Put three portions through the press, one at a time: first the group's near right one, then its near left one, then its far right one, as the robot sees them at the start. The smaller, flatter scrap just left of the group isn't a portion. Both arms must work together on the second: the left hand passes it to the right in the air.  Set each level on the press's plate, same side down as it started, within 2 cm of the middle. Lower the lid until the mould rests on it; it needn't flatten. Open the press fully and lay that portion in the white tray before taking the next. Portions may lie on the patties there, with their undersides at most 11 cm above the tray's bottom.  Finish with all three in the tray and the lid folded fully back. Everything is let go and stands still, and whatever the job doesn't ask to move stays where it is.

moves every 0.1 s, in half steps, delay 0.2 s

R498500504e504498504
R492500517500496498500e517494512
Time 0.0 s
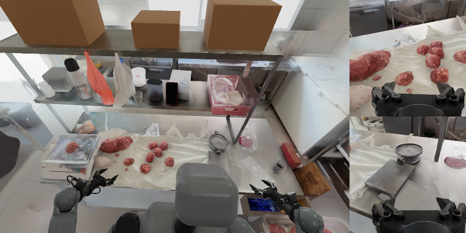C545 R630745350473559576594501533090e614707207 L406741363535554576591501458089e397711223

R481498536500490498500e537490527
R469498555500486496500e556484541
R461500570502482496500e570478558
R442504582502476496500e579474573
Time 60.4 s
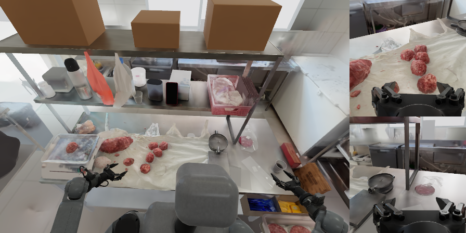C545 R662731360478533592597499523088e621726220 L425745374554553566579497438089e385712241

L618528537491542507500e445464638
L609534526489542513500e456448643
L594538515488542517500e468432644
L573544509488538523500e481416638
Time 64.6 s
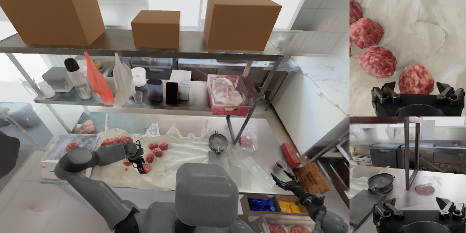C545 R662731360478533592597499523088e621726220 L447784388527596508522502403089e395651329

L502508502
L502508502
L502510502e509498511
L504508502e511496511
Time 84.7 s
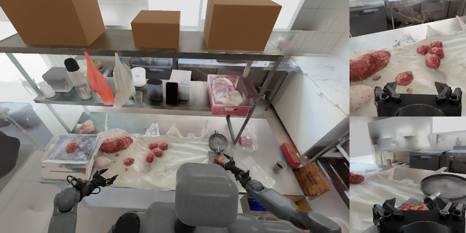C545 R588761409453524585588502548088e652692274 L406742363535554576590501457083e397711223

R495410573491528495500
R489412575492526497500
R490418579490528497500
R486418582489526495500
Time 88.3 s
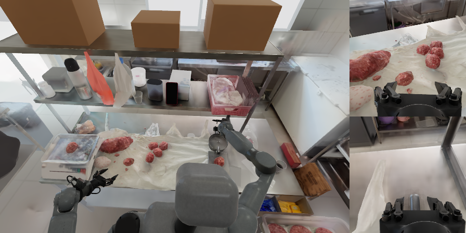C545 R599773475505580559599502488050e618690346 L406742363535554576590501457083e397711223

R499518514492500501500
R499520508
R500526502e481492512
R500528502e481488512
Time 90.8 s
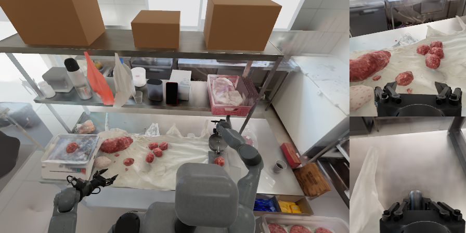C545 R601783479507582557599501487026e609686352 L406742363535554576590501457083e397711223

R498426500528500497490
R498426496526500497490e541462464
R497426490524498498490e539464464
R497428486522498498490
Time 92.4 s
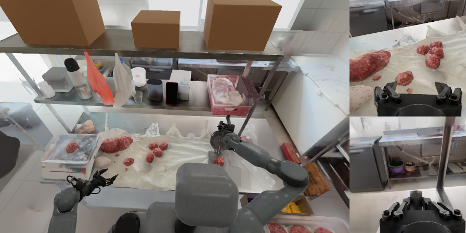C545 R598733463504543590600505493026e638672320 L406742363535554576590501457083e397711223

R489462445507478511490
R489468449507480509490
R487472449507478505490
R487476447507476505490
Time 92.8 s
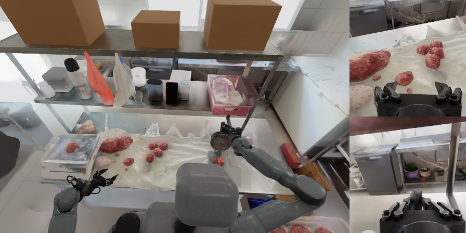C545 R596724452487537592599512509026e646677303 L406742363535554576590501457083e397711223

R487478447507474505490
R487482445506472503490
R488484443506472499490
R488488443506472499490
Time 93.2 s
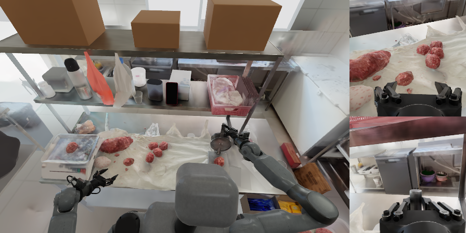C545 R594719442470532590595512528026e650684289 L406742363535554576590501457083e397711223

R486492441506470497490
R486494439507468493490
R486498439507468491490
R488502441507468489490
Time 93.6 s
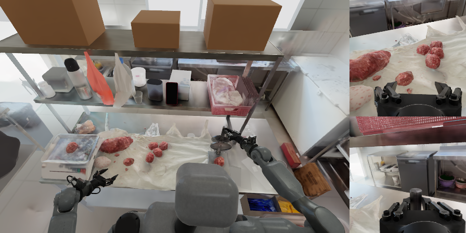C545 R592716431452528583587506548026e652691279 L406742363535554576590501457083e397711223

R486504441509470487490
R486508441509470485490
R486510439510474483490
R488512443512478481490
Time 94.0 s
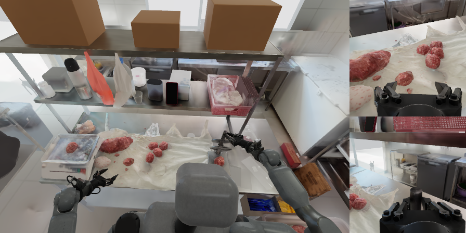C545 R590716421439528574576495564026e651697272 L406742363535554576590501457083e397711223

R486516443514478481490
R486518443514478481490
R486520443516482478490
R487522445516484478490
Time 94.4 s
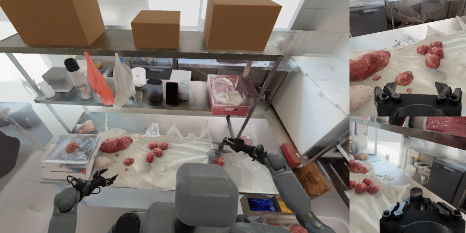C545 R588718408431530565561476576026e650703266 L406742363535554576590501457083e397711223

R487526445516486478490
R487528447518486478490
R489530447520488478490
R489534449520490478490
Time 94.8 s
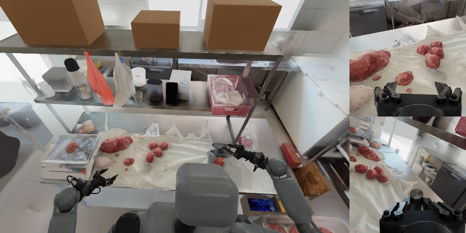C545 R585723397429534562547457577026e648708257 L406742363535554576590501457083e397711223

R491536453520494480490e478520444
R492536455520496480490e474518440
R494540456520498480490
R494540458520498480490
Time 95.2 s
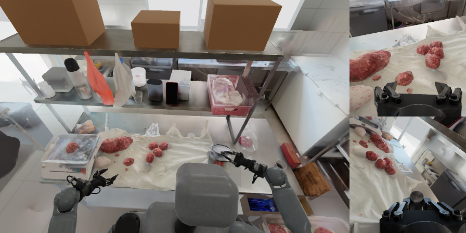C545 R583729388431535563534439571026e643714247 L406742363535554576590501457083e397711223

R496542460522500482490
R497540464523502486490
R498526478511502493490
R498522482509502493490
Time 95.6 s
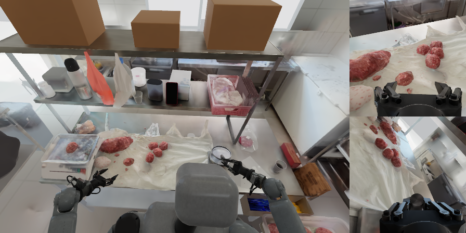C545 R582738380435534568523424560025e636718236 L406742363535554576590501457083e397711223

R496524480513500491490
R498524482511502493490
R499520486510502495490
R497510490
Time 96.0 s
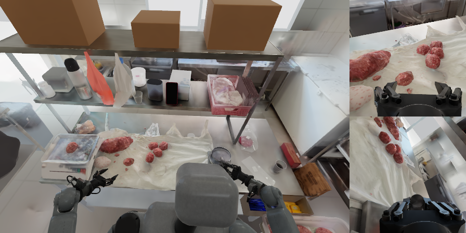C545 R582742377438532572519418554025e631722229 L406742363535554576590501457083e397711223

R497510492504500498490
R497510492506500495490
R497510492
R497510492504500498490
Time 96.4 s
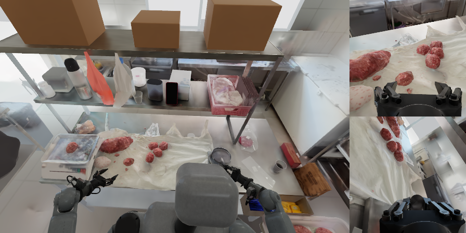C545 R581744375439531573518415550026e627724226 L406742363535554576590501457083e397711223

R497510492504500498490
R497510492504500498490
R497510492504500498490
R497506494
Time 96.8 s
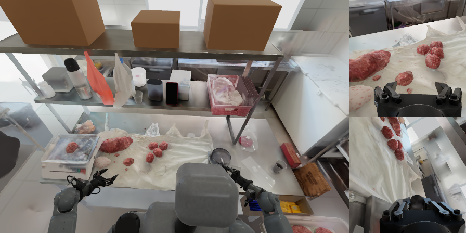C545 R581746375440529575516413547026e625725224 L406742363535554576590501457083e397711223

R498504496e502494498
R498502496
R498504496
R498502496
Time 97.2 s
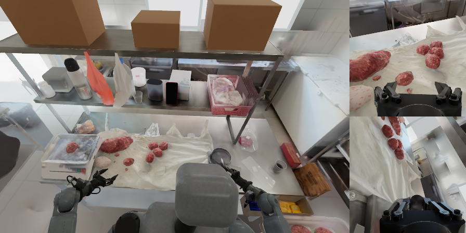C545 R581746374441529575516413546026e624725224 L406742363535554576590501457083e397711223

R498502496
R498502496
R498502496
R496492502494498503490
R497480510489496507490
R498462522479494512490
R501450532473494517490
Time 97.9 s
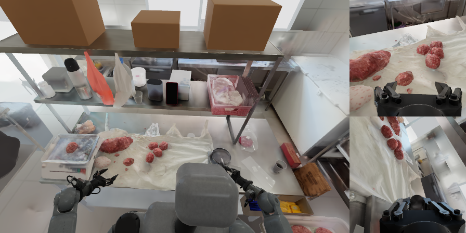C545 R582744375440530574519415550026e628723227 L406742363535554576590501457083e397711223

R502448540474496519490
R504448544474498519490
R507450550474500521490
R507452554474500521490
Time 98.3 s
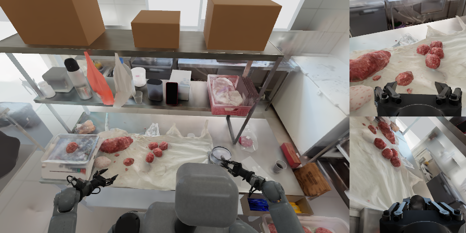C545 R582734382434534566530431566026e639716239 L406742363535554576590501457083e397711223

R510454559474504523490e540452577
R512458561476508524490
R512466559478510522490
R514472557480510520490
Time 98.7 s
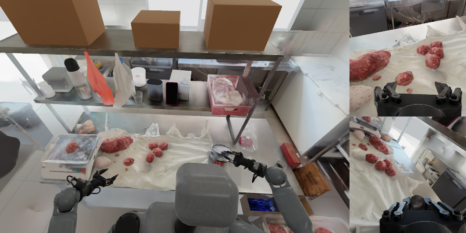C545 R583725393429534562543452576026e646708253 L406742363535554576590501457083e397711223

R514476557482512520490
R516480557482516520490
R516484557484518518490
R515486555486518517490
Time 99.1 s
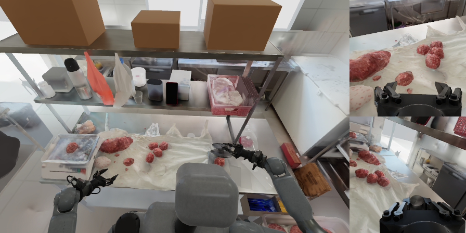C545 R584719404429531563556471578026e650702263 L406742363535554576590501457083e397711223

R517490555486518517490
R518492557486520517490
R518496557486522517490
R520498556487524515490
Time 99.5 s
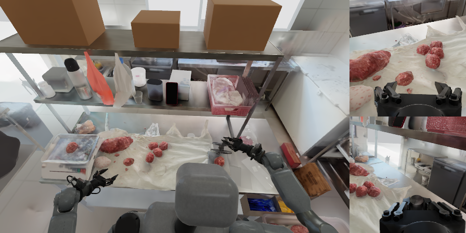C545 R585716413432529568567485573026e651698269 L406742363535554576590501457083e397711223

R520502556487526513490
R520504556489526513490
R518508557489528511490
R519510554489528509490
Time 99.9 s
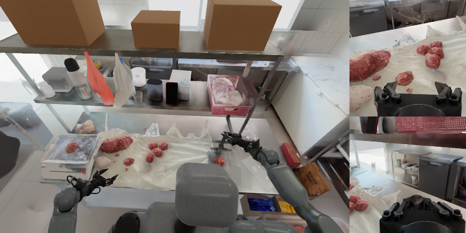C545 R588715426442527577580502559026e652693277 L406742363535554576590501457083e397711223

R517514553491528507490
R519516554490530505490
R517520553490528503490
R517522553492528503490
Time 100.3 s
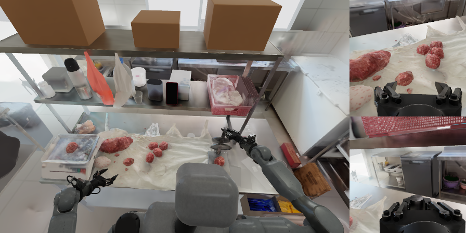C545 R591716437457529586590511541026e651688284 L406742363535554576590501457083e397711223

R519524552492528499490
R519528550492528497490
R519530550492526497490
R517534551489524495490
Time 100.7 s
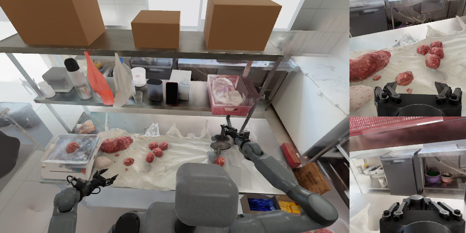C545 R593719447474533591597514522026e649683295 L406742363535554576590501457083e397711223

R519536548489522493490
R519538548491522493490
R519540546491520491490
R516542545489520489490
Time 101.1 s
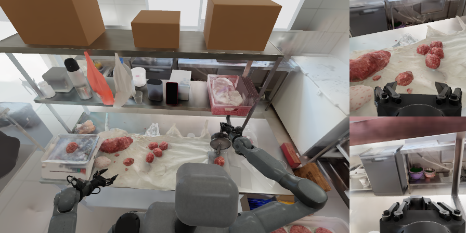C545 R595724456490538592599512506026e645677308 L406742363535554576590501457083e397711223

R516544543489516491490
R516546541487512493490e469500557
R516548539487510493490
R516550537487510493490
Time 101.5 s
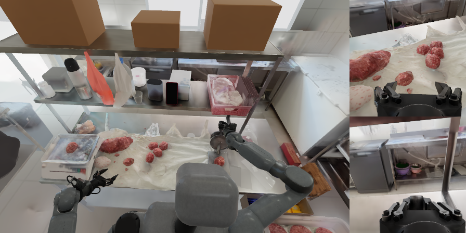C545 R596730464501544590600506496026e639675319 L406742363535554576590501457083e397711223

R515552533487510493490
R515552533487510493490
R515556529486506497490
R515556527486502499490
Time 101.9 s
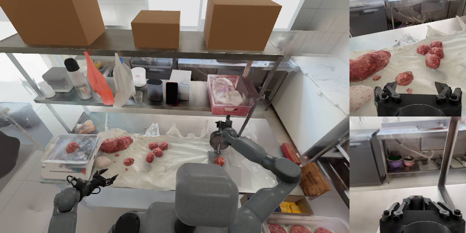C545 R598739472508552585599501490026e632675330 L406742363535554576590501457083e397711223

R514558525486502501490
R514560523486504501490
R516562521484504500490
R516562519484502500490
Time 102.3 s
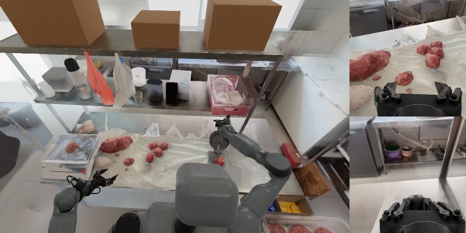C545 R598749477508559580599501489026e626677337 L406742363535554576590501457083e397711223

R515562515482502502490
R515562513482502502490
R515564509480504500490
R515564507480504500490
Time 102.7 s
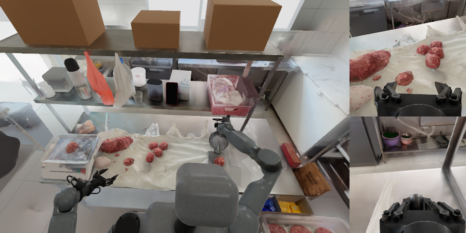C545 R599760481506568573599502490026e619679344 L406742363535554576590501457083e397711223

R515564505480502502490
R514562501482502502490
R514542499488504499490
R514538497490502499490e470504519
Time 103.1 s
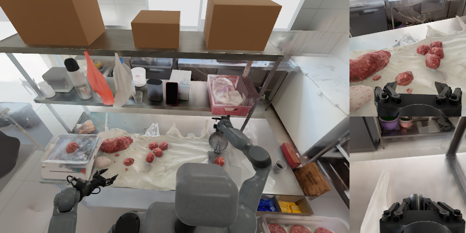C545 R599769482505576564599502489026e613682350 L406742363535554576590501457083e397711223

R514540495488502499490e468502519
R511540493488500497490
R509534493490500497490
R509524493494502499490
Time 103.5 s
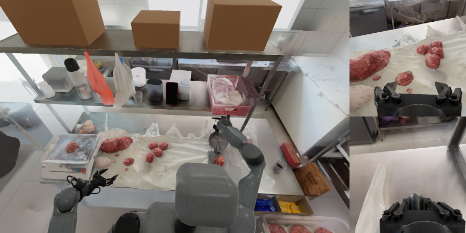C545 R599776483505581559599502489026e607684354 L406742363535554576590501457083e397711223

R509522491494502499490
R509522491494502501490e483498508
R509522491494500501490e481496510
R509518491494500497490
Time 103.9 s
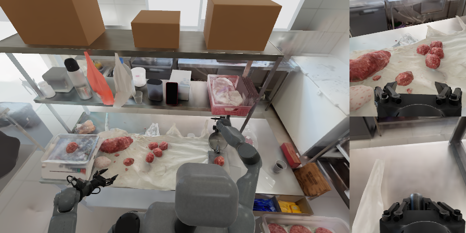C545 R599779483505583556599503488026e604686355 L406742363535554576590501457083e397711223

R509516493494500497490
R509516493494502499490
R509514493
R509510493
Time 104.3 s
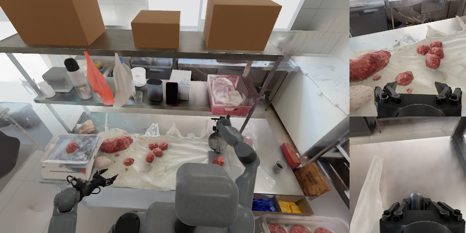C545 R599781483505584554599502488026e601685357 L406742363535554576590501457083e397711223

R509508493e492496503
R509508493e492496503
R509506493
R509504493
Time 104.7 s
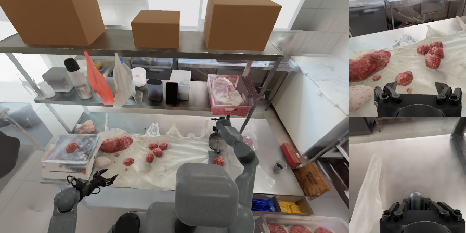C545 R599782482505584554599502488026e600685357 L406742363535554576590501457083e397711223

R509504493
R509506493
R509506493
R509474493504500498540
R509442491510500497540
R507420489522500496540
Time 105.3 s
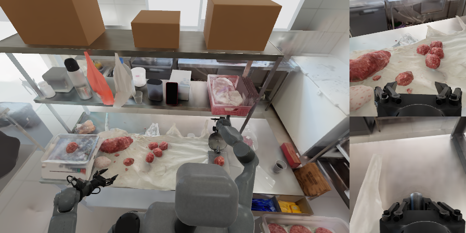C545 R599781482505584554599501488031e602683355 L406742363535554576590501457083e397711223

R505414487532500495538
R501424472532500497525
R503430464530500497514
R500432458530500497500
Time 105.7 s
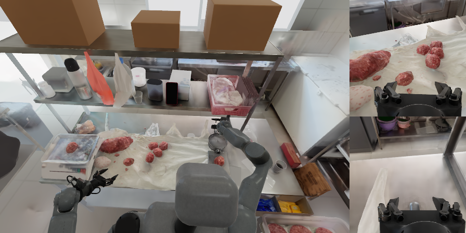C545 R599765480508571570599501488085e613673347 L406742363535554576590501457083e397711223

R498436454532500497500
R501466470518500498500
R503494486
R506496499
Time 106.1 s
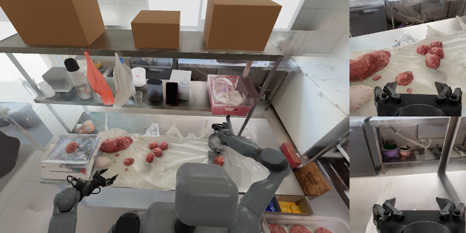C545 R599754473509556582599501488088e623669338 L406742363535554576590501457083e397711223

R504496502
R506498501
R506498501
R504498502
R502498502
hold
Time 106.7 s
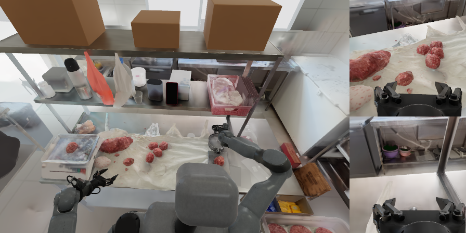C545 R599754472509556582599501488088e624668337 L406742363535554576590501457083e397711223

hold
hold
R496502498500498500500e504502498
R481508494500490504500e515512489
R462518484499480508500e532526477
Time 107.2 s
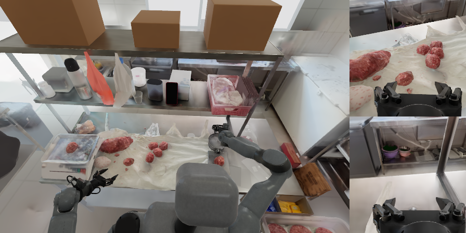C545 R599753472510556583599500488088e625669336 L406742363535554576590501457083e397711223

R451526469499472512500e545540464
R445524455502464516500e555550448
R446520437502460516500e564558432
R456510420504460516500e566562417
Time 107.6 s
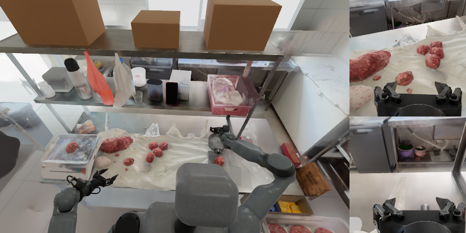C545 R590756469492555583600506506088e631674331 L406742363535554576590501457083e397711223

R465500405505458514500e563560403
R483496389505460510500e558556390
R502492375502462504500e551550379
R519494364502464498500e542540371
